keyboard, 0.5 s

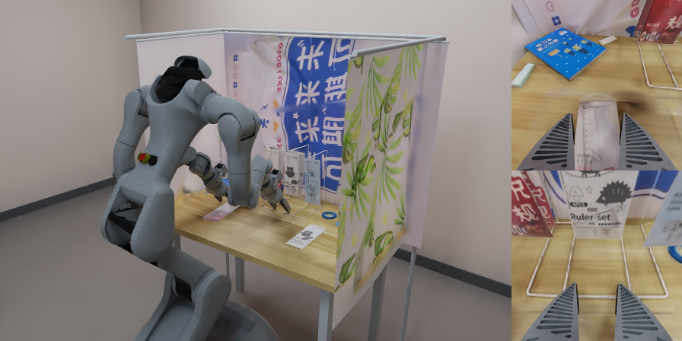R 122 894 1930, 36 78 52, 82 1 -58, 67. L -132 883 1986, 31 77 55, 87 0 -50, 82. Camera 915, 0 34 94, 100 0 0

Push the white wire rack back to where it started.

R> a10 s12 x1 L> x1
